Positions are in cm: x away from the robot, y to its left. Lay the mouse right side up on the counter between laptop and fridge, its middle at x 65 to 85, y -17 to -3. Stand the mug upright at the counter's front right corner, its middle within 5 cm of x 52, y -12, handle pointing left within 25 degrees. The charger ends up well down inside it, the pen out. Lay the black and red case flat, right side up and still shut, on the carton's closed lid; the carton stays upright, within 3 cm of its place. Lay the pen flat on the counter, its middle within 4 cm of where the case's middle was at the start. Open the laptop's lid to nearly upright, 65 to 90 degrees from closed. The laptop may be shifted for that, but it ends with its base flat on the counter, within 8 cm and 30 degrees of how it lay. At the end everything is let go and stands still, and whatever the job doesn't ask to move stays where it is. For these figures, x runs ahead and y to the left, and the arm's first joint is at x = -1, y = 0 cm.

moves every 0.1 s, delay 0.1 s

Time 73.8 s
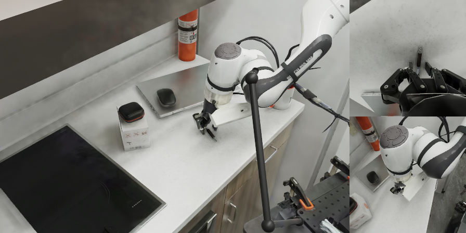C541 R526703464492598516408499460040e627573437

R496501508503499501500
R496502506
R497502503
R498501501
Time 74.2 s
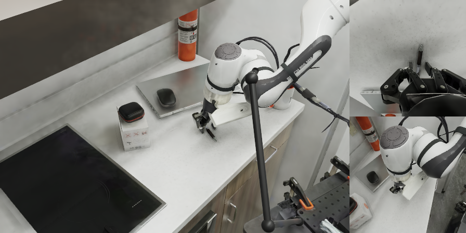C541 R525703466491598518409499458040e627574438

hold
hold
hold
hold
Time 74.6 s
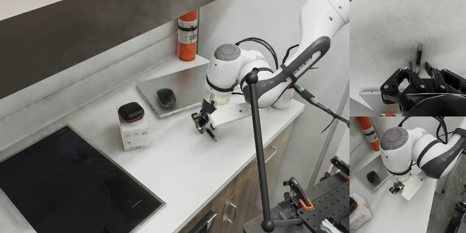C541 R524704466491598518409499459040e627575438

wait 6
R501499501501500499460
R501499501501500499460
R501499501501500499461
R501499500501500499476
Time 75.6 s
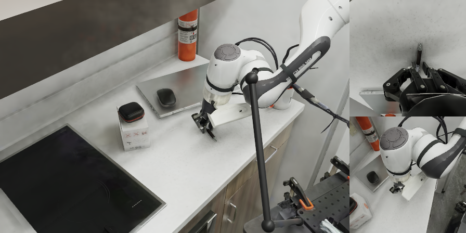C541 R524703466491598519409499459011e627575438

R501500500500500499489
R501500499500500499490
R501500499500500500490
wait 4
R501486499
R500471499
R490465489
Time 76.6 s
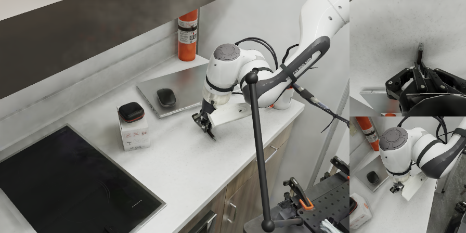C541 R524703466491598519409499459011e627574438

R483464480500499499490
R479470472499497498490
R475480467499497498490
R472487466498497498490
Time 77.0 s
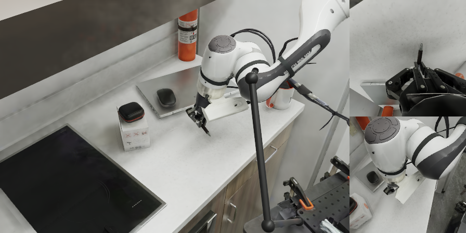C541 R518694462490597520409499458011e625571435

R468492466
R476494477
R474495478498500500490
R471498477
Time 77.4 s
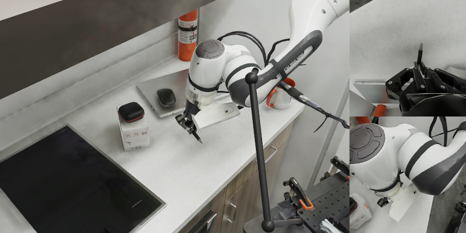C541 R509692452491597521411501455011e618570433

R467500474497499500490
R463506470497499500490
R463510470496499499490
R466514474496500499490
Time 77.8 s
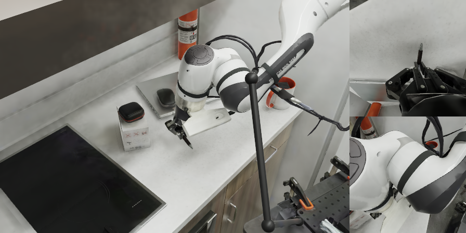C541 R499691443490597523412502453011e611571432

R473520481495500500490
R480523488495500500490
R486525493495500500490
R488523496495500500490
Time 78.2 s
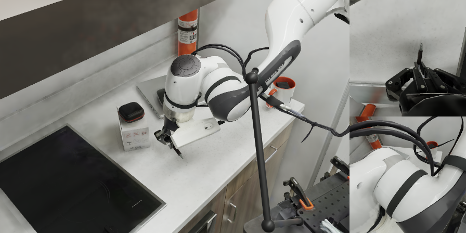C541 R494695437491597522412502453011e604574431

R489518498496500501490
R490516499497500501490
R492516500
R493516500
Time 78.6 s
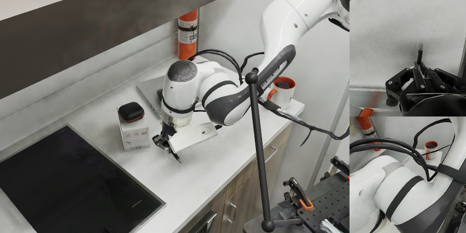C541 R493698437491597521412502453011e602576432

R493517500
R493517500497500501490
R493515500497500502490
R492512500497500502490
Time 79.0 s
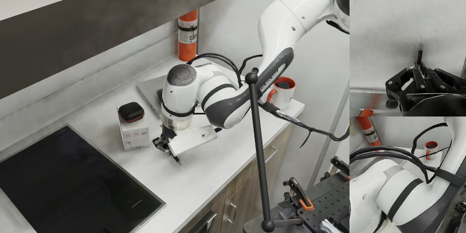C541 R493700437492597521412503453011e601578433

R492510499497500502490
R492508499497499502490
R492508499497499502490
R492508499497499502490
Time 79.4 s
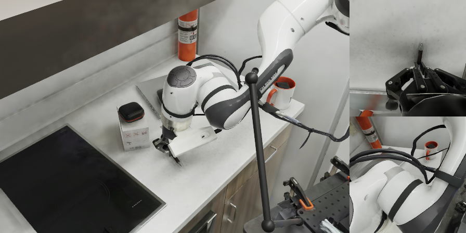C541 R493701437491597521412502453011e601579434

R493507499497500501490
R495506499
R497503499
hold
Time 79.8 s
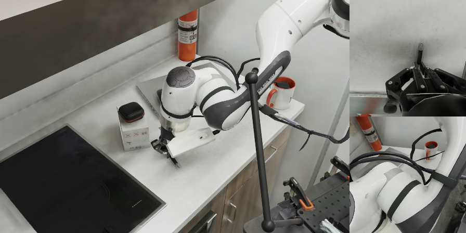C541 R491703437490598518411500454011e601581435

hold
hold
hold
hold
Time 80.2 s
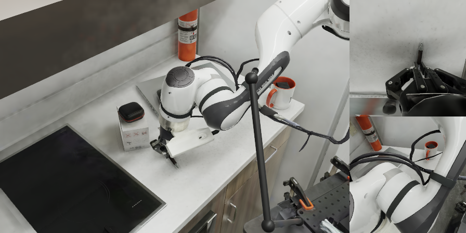C541 R491703437490598518412500453011e600582435

hold
hold
hold
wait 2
R502499500500500500525
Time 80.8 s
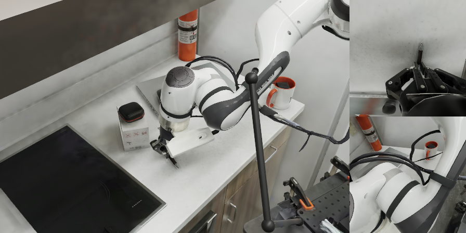C541 R491703437490598518412500453011e600582435

R502499500500500500525
R502498500500500500525
R502498500500500500515
R502484502
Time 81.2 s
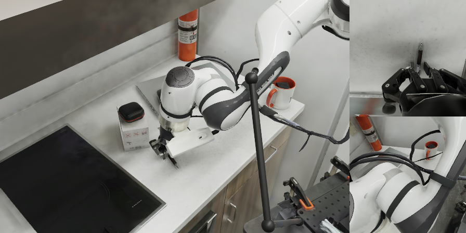C541 R491703437490598518412500453034e601581435

R503469505501501500500
R506464518502503500540
R511463531504505499540
R515467541504506499540
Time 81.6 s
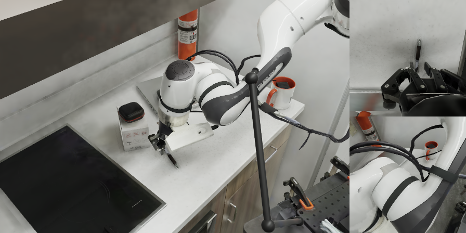C541 R490698439489598519412499453042e603580435

R514477532503505498535
R511480533502505499524
R508482535502505499512
R505480540502506499500
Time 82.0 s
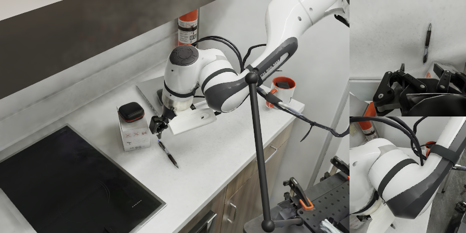C541 R493691452490597524409501457083e607576434

R504483533502505499500
R502483535502505498500
R500483538502506498500
R499483542502506498500
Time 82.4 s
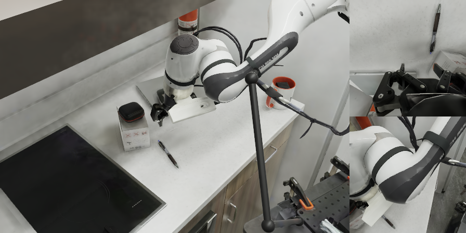C541 R494688461491596527408502461083e608576434

R498486536502505498500
R497490532501505498500
R495494526501505498500
R494496523501505498500
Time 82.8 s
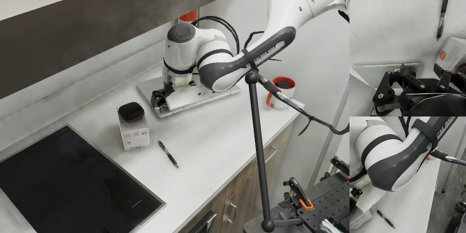C541 R495683473493595531406505465083e608576435

R493497520500504498500
R493499516499504498500
R493500514499503498500
R493502512498503499500
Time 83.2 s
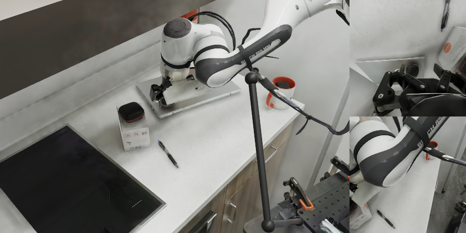C541 R494681478495594533405507468083e606576434

R493503510498503499500
R494503510498503499500
R494503510498503499500
R495503508498502499500
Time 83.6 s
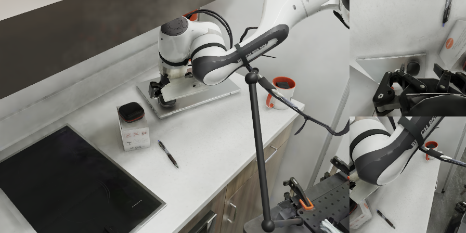C541 R493681481496594534405507470083e605577435

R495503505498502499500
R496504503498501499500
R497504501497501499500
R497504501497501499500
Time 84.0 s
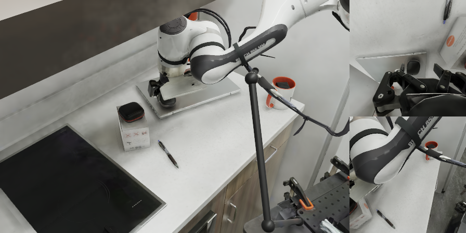C541 R493681482496594534405507470083e605578435

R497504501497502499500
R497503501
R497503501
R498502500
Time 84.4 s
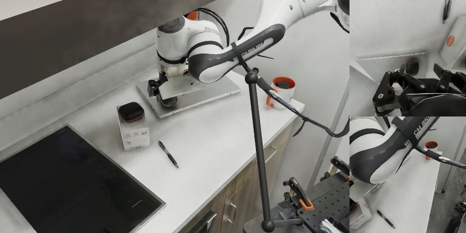C541 R492681483498595533405508471083e604579435

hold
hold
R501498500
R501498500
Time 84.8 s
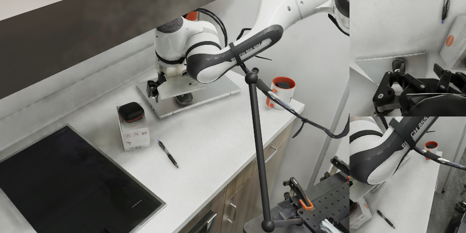C541 R492682483498595532404507471083e603580435

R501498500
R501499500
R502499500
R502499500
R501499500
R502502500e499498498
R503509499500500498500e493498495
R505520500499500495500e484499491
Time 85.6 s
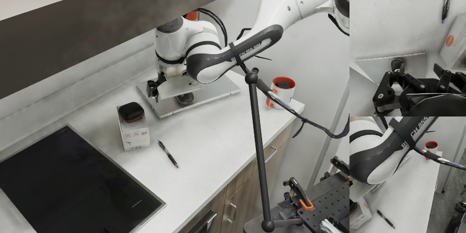C541 R492683483498595531404508471083e602580435

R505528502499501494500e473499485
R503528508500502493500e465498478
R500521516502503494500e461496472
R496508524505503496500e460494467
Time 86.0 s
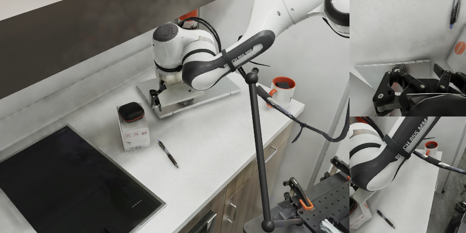C541 R495692482506596527405513473083e596581432

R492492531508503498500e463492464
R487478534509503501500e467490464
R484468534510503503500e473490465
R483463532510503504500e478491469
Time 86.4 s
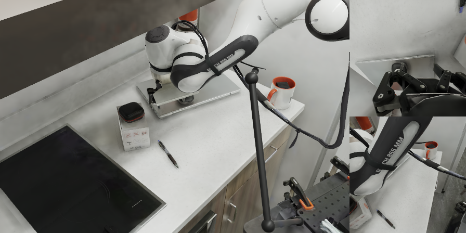C541 R493692490509595531404517477083e585579423

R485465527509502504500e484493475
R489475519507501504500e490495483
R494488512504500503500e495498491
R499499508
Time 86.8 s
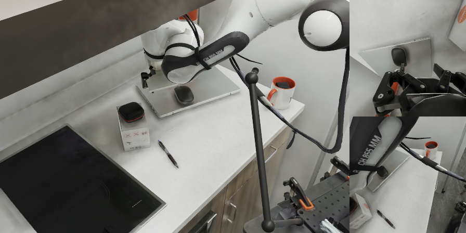C541 R488681497507592539403515481083e580577415

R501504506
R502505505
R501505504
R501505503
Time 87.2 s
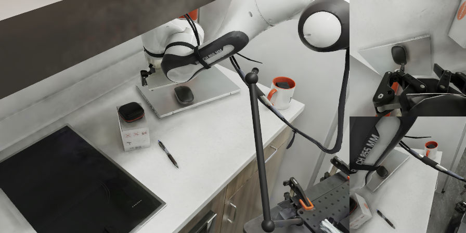C541 R488680498506592539403515481083e580576415

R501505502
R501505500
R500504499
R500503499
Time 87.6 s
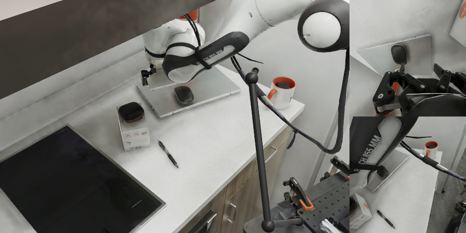C541 R488681498506592540403514481083e580577415

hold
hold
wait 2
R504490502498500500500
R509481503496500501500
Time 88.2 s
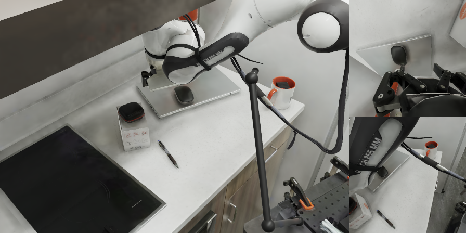C541 R488681498506592539403514481083e580576415

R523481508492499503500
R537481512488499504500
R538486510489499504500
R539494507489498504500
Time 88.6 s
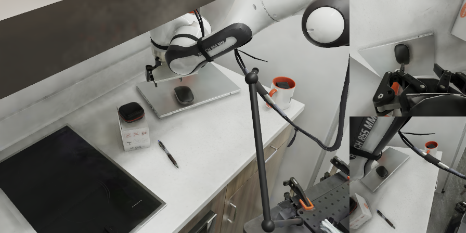C541 R493678502503594533403510480083e583574417

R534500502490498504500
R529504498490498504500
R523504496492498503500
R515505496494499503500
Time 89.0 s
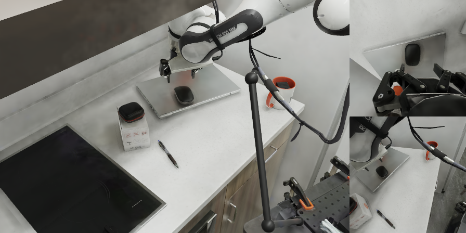C541 R503679505499597523402504478083e590571420

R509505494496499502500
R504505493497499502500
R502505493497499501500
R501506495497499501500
